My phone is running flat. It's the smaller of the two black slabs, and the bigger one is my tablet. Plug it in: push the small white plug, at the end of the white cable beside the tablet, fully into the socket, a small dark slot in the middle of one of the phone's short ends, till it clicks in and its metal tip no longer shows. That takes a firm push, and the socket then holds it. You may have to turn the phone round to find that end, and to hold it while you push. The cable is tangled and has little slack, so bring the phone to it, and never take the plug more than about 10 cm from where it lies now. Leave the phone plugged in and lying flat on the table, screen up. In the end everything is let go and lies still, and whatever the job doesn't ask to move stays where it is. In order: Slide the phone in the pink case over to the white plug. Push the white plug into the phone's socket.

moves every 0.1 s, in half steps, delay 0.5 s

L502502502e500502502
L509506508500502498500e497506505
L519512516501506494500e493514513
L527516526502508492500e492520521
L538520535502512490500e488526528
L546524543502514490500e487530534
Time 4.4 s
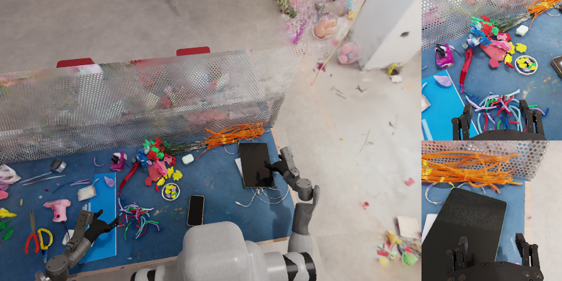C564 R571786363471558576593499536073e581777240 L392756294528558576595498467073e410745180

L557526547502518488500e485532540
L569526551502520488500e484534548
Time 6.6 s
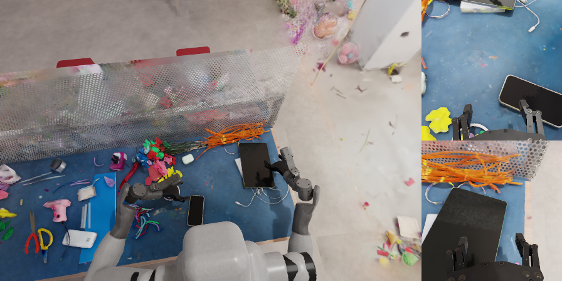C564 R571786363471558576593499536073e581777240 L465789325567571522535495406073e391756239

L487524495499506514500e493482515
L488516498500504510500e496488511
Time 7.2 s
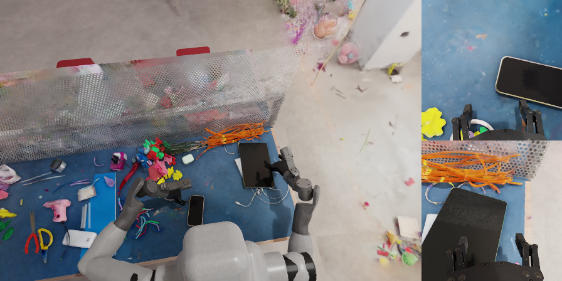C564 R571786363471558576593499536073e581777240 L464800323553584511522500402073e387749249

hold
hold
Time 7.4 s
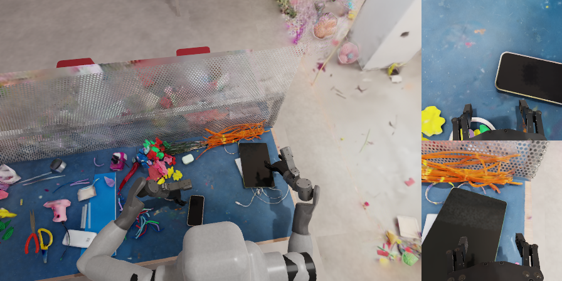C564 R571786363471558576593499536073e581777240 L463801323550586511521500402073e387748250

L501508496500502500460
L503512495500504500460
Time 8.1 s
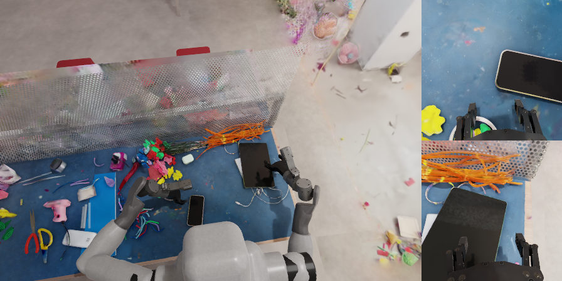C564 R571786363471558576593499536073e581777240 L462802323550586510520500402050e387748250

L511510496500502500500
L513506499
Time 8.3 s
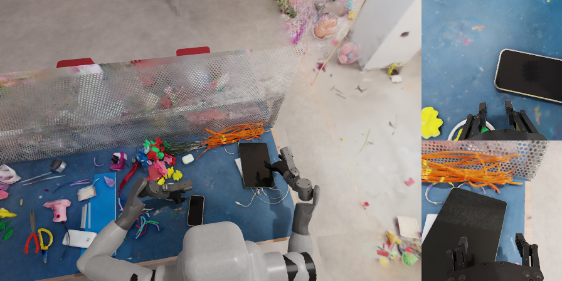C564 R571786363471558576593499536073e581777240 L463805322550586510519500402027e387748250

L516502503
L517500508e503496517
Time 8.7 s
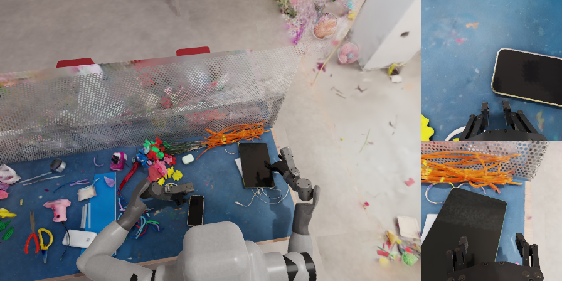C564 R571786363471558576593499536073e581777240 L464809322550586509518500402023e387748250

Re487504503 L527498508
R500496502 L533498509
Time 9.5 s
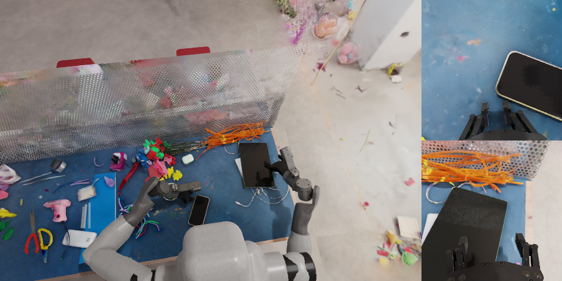C564 R571786363471558576593499536073e580777240 L473810324550586509517500401023e391750256

R486502489 L547498492
R474504478500500500495 L546498487
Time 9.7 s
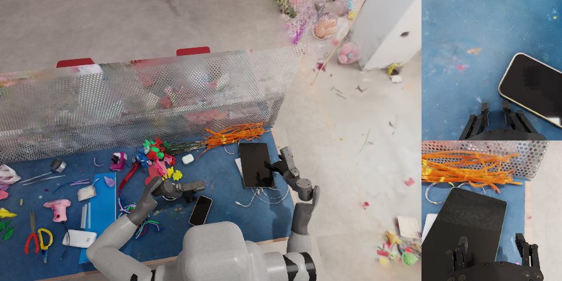C564 R571786363471558576593499536073e580777240 L477810324550586509517500402023e393752258

R465508472498500500495 L544498487
R453512461498498500491 L540500484
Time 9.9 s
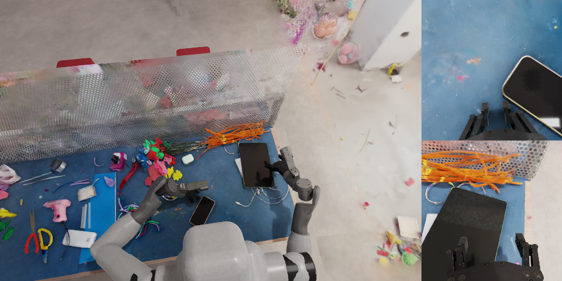C564 R571786363471558576593499536073e579777240 L481810325549586509518500402023e395753261

R446512454500498500494e457502452 L536500483
R436514444498498502489e453498441 L533500480
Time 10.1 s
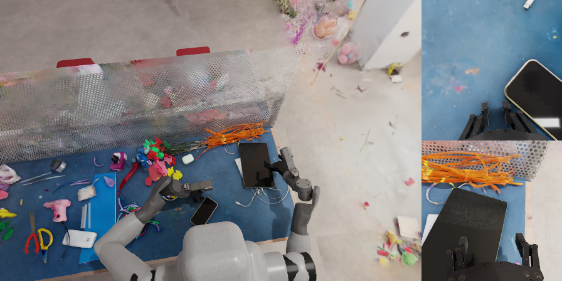C564 R570785363471558576593499536073e578778239 L487810324549586509518500402023e398755263

R429514438498498502492 L528500482
R428520434498496500486 L524500483e507502506
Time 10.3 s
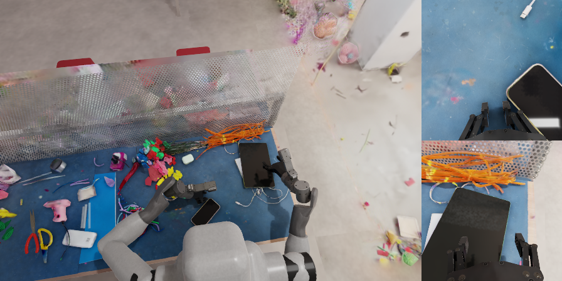C564 R567786360472558576593498536069e576778237 L491810323549586509518501402023e400757264

R425522431498494502490 L520500484e505500505
R428526427498490502484 L515500489
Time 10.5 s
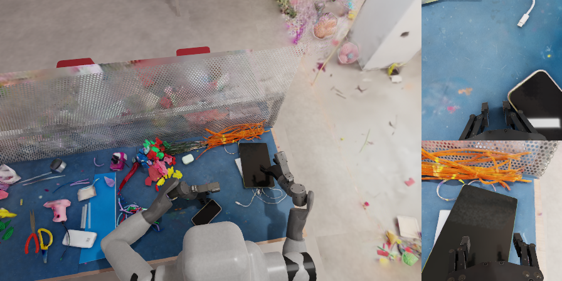C564 R563786357472558576593498536065e574778233 L493809322549586509518501402023e402758265

R430528426498486502489e515462421 L512498490
R440532428496482499484e537462434 L505490495498500500500
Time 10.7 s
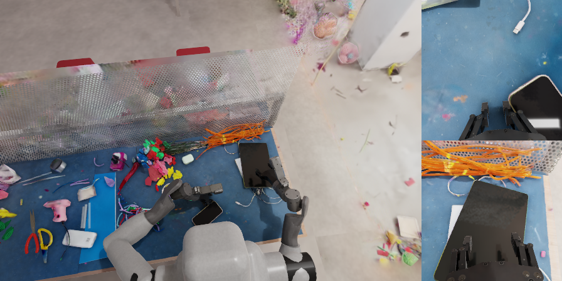C564 R557787352471558576593498536058e569778227 L496809320549586509517501402023e403759265

R446534429495476497489 L498482500496500499500
R455534435494472499490 L490474498496498499500
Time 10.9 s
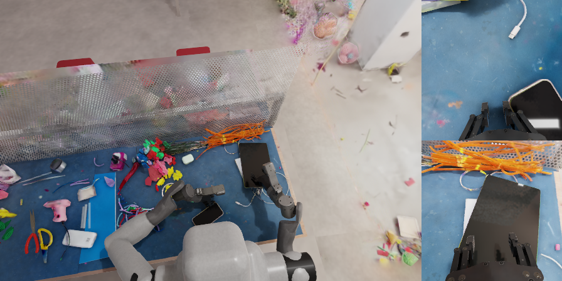C564 R548789344470558576592498538048e564776218 L499810319549586509518501402023e404759265

R464534439494470499495 L482472496496496499500
R479528457495474497500e565480493 L469474483494496499500
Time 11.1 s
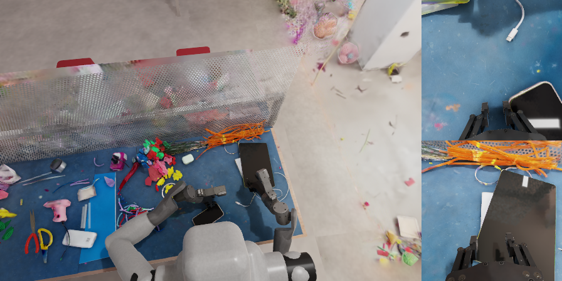C564 R541791337466557575591499542038e564772211 L500809318549586509517501402023e404759266

R490524469497478497500e560486505 L455476472494494499500
R493520476498478498500 L444484457492494500500
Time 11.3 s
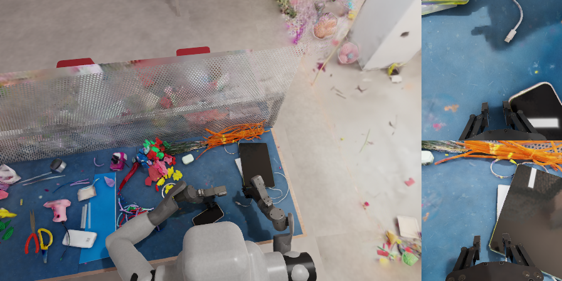C564 R535794331460558571587498550029e567769205 L500808317550587508517499401023e404759266

R495522476497480497500 L440492446492494500500
R497522475497474497500 L436500445492494500500
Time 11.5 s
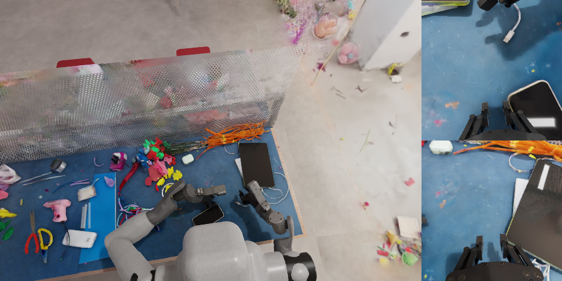C564 R532796326455559567582499557025e570767203 L499806317549587507518498402023e403758266

R495524474497466497500 L436504445492494500500
R502524480497468497500 L444504455494494499500
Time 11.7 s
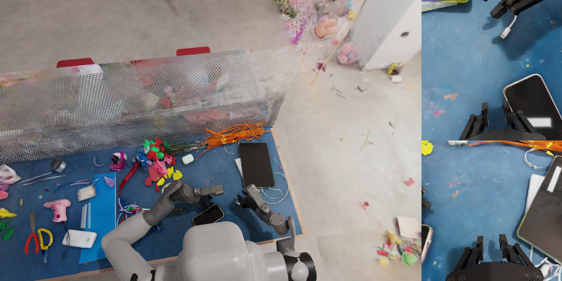C564 R530798322449560562577499564024e575765203 L495804315550587506520496402023e400756264

R503518486497472497500 L454504466496496499500
R505510495498486498500 L468502479e473468472
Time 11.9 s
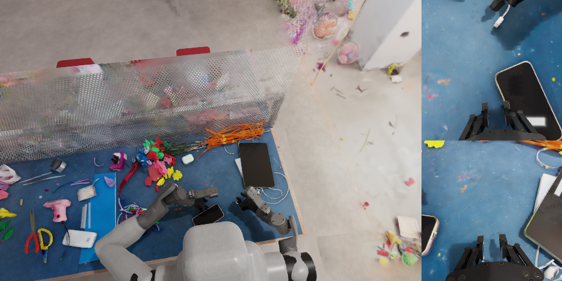C564 R529800320445560557571499570024e580764204 L489802310549587504522492403023e396754259

R504504501 L480500488498498502500e481472486
L489500494
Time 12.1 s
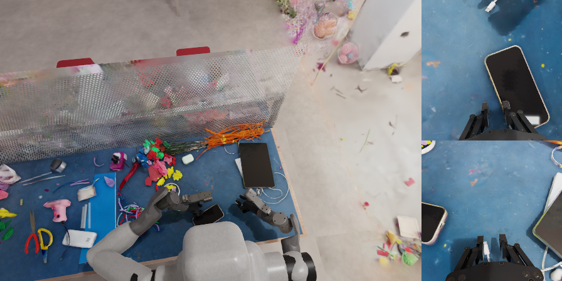C564 R528803316437562548560500580024e586764206 L481803303549587502524489404023e390751251

hold
hold
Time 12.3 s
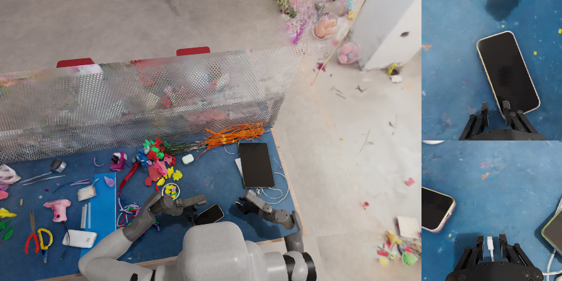C564 R528804315434562542554500584024e589764209 L477803300549587502526487404023e387749247

hold
hold
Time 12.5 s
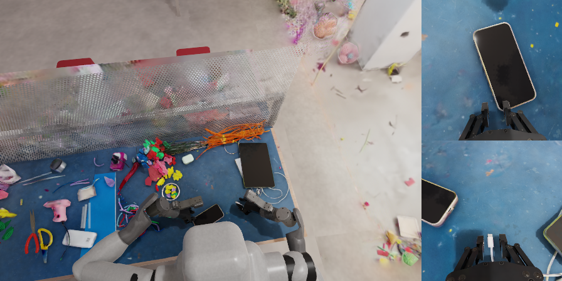C564 R528805315433563539550500586024e591764211 L474803298549587501527486405023e384746244

L490504488498500498500
L479510475497502495500
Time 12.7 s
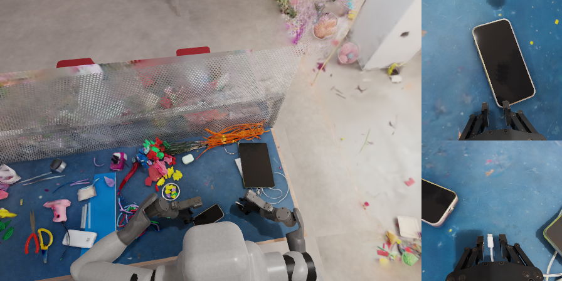C564 R528805315433563539550500586024e591764211 L473803298549587501527486405023e384745244

L479516465
L486520458497498497500
L499520459495500495500
L501520465497500495500
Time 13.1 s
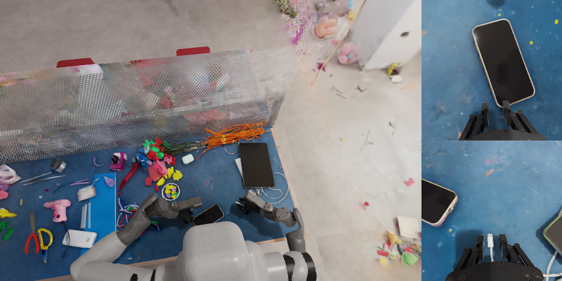C564 R528805315433563539550500586024e591764211 L473803297549587501527486405023e383744243

L507514477
L510510484
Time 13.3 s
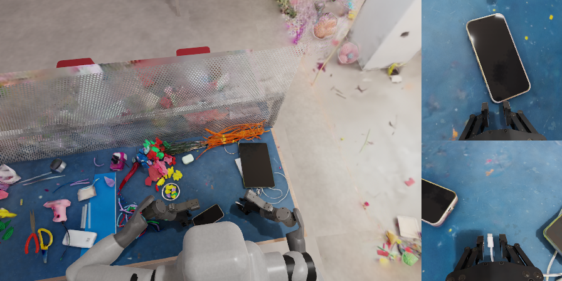C564 R528805315433563539550500586024e591764211 L470805294550586500526485405023e381741239

L511504494
L510502500
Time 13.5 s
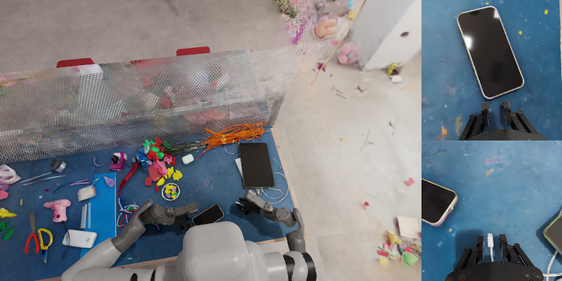C564 R528805315433563539550500586024e591764211 L470807289552585498526482405023e380740236

L512500511504500501500
L517500518508500500500e504508511
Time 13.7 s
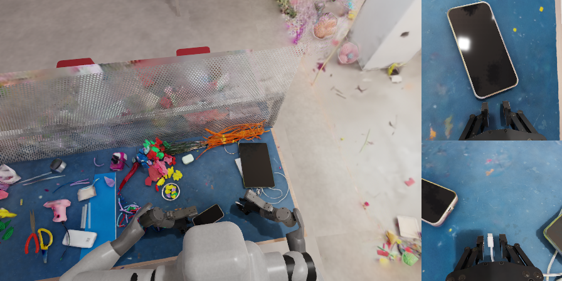C564 R528805315433563539550500586024e591764211 L470809287553585498526482405023e380739234

L524500521511500498500e505512513
L528500522511500498500
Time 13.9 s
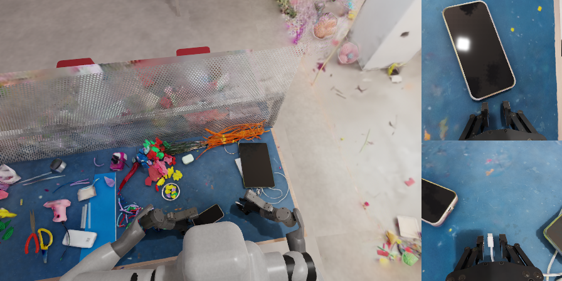C564 R528805315433563539550500586024e591764211 L471809286553585498526482405023e380739234

L530500525513500499500
L530500525513500499500
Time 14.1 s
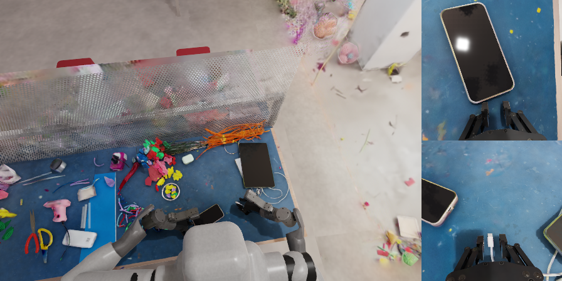C564 R528805315433563539550500586024e591764211 L472809286553585498526482405023e381741234

L530500521511500498500
L529500518511500498500
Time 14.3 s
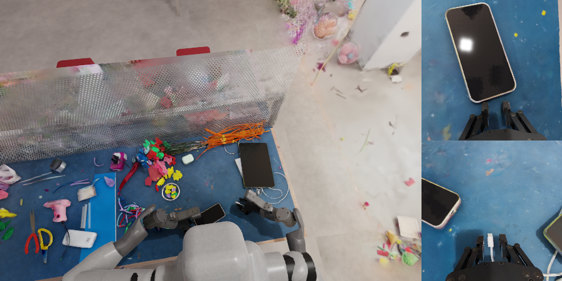C564 R528805315433563539550500586024e591764211 L474810288553585501526485405023e381742235

L523502515509500498500
L520502512507500497500
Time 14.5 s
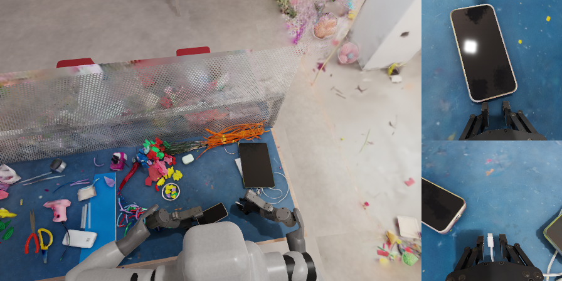C564 R528805315433563539550500586024e591764211 L477810291553584505526489404023e382744237

L514502509
L511500506504500501500
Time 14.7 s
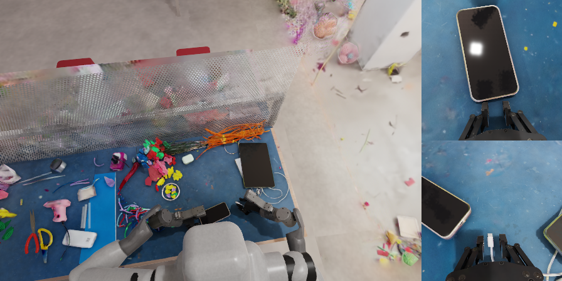C564 R528805315433563539550500586024e591764211 L480810293554584509526493404023e384746238

L505500505
L504500501
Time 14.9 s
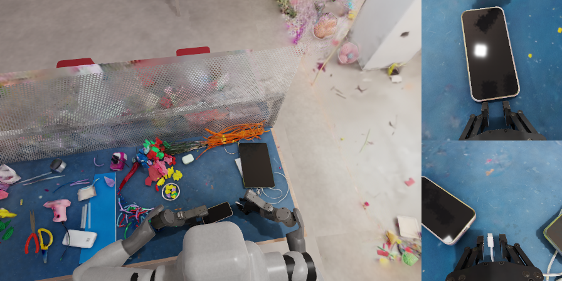C564 R528805315433563539550500586024e591764211 L482810295554583512526497404023e385749238

Le497492505
Le497492505
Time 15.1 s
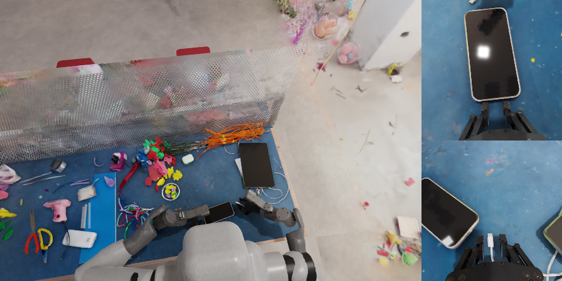C564 R528805315433563539550500586024e591764211 L484810296555583514526499404023e386750239

hold
hold
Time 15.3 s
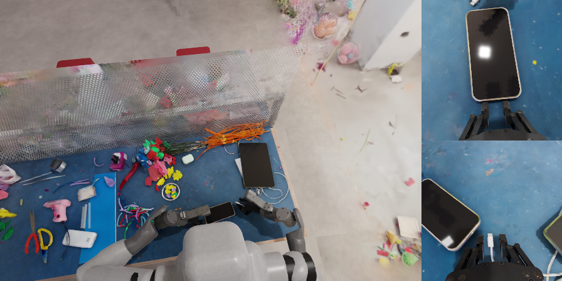C564 R528805315433563539550500586024e591764211 L485810297554583515526500404023e387751239

hold
R500508498496500491493
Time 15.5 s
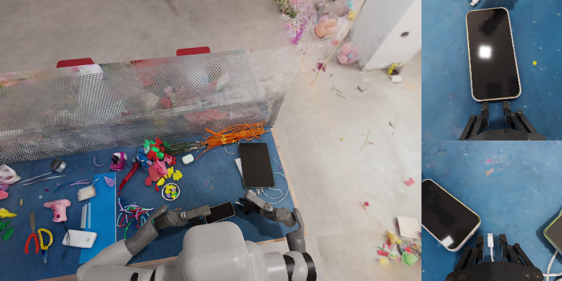C564 R528805315433563539550500586024e591764211 L485810297554583515527500404023e387751240

R501516496491498484493
R494508499493496486495
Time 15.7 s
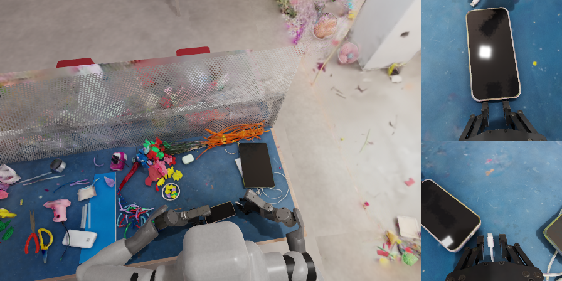C564 R528805315433563539550500586024e591764211 L485810297554583515526500404023e386750240

R494506501497498493500
R494508501
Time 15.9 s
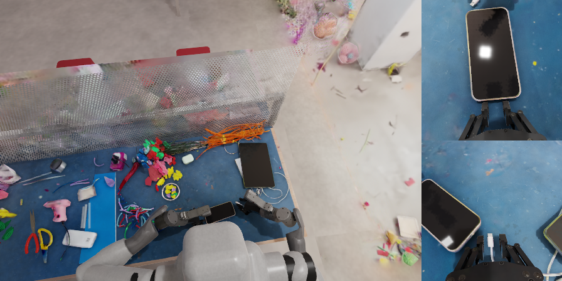C564 R528805315433563539550500586024e592764211 L485810297554583515526500404023e386750240

R498512502
R498514500
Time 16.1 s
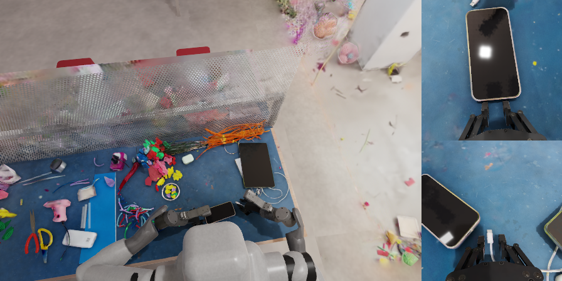C564 R529807314436567537551500586020e593764212 L485810297554583515526500404023e386750240

R498508500
R498504500500500502483
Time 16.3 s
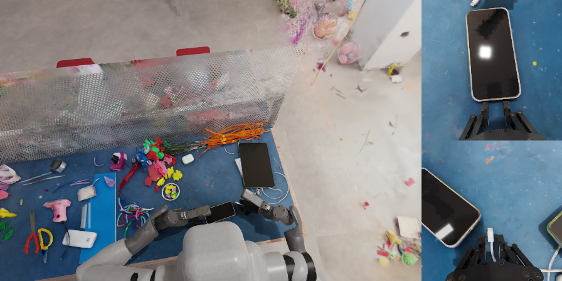C564 R529808314439571535550500587017e594764214 L485810297554583515526500404023e386750240

R498504500500500500483
R498502500500500500492
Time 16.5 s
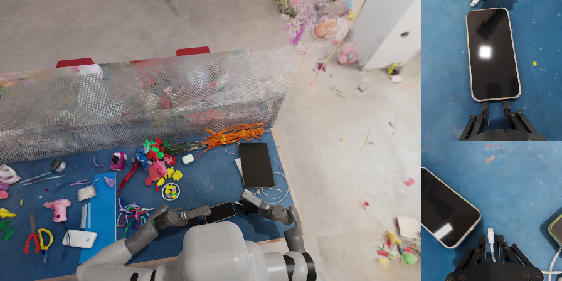C564 R529810314439571535550500587017e594764215 L485810297554583515526500404023e386750240

R498500500500500500492
R498500498498500500492
